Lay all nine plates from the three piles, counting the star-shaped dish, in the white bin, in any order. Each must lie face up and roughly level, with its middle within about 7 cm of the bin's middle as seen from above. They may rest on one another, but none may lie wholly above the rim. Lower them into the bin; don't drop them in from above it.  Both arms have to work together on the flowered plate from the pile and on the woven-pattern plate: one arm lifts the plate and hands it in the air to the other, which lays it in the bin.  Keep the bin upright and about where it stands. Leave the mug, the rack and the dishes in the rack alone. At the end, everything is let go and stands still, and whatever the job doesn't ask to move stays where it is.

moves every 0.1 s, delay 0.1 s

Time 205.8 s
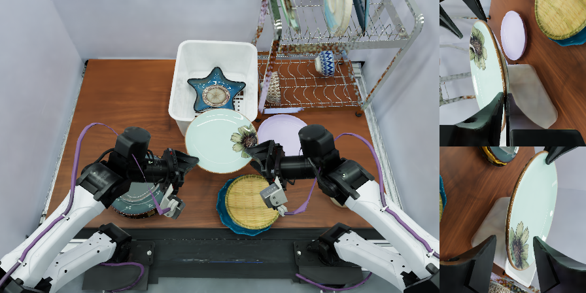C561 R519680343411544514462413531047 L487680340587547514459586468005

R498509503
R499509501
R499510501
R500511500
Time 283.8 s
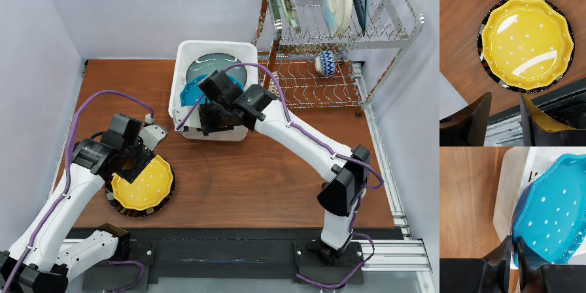C561 R497683378457582537484453587008 L442697342502590544577527442036

R497483574512494508493 L541541475509494516500
R498482569513494509493 L541536481517496513500
R499480559513494509493 L530534485521496509500
R498478552513494509493 L523532489523497505500
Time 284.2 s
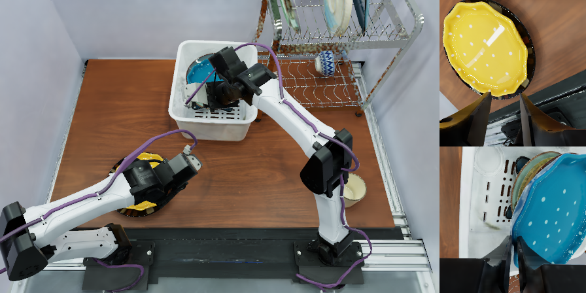C561 R501688398457582538485452587008 L459709332496587549568538437036

R495474545514494509493 L508530497519496503500
R492470539514494509493 L497528504515495503500
R488467529514494509493 L491519507510494504500
R485465523514494509493 L489511507507495505500
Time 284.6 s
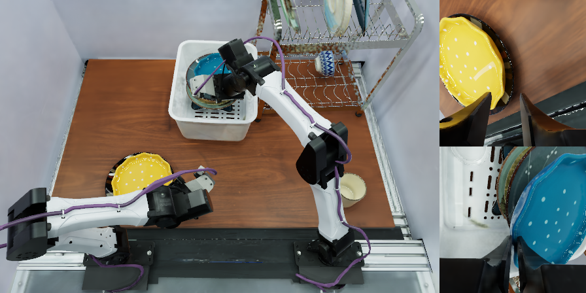C561 R505692408457582538485452586008 L466717329498579561567546442036

R485465518513495509493 L489506505505496506500
R484465517513495509493 L487506503503497507500
R485466517513496508493 L484507501502497509500
R485466517513496508493 L483507500502497509500
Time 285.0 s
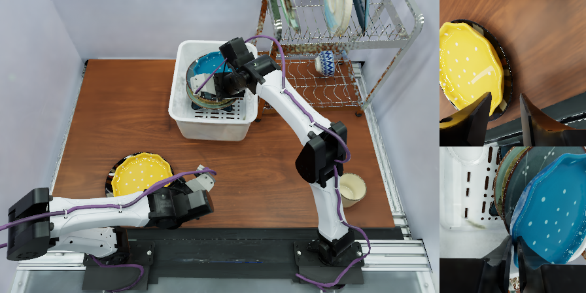C561 R505691408456581538484451586008 L467718331500576565570546446036

R486467517512497508493 L484506499501498509500
R488474515510498507493 L487504499500499507500
R492483511507499505493 L491502498500500505500
R495494507504499503493 L495500499500500503500
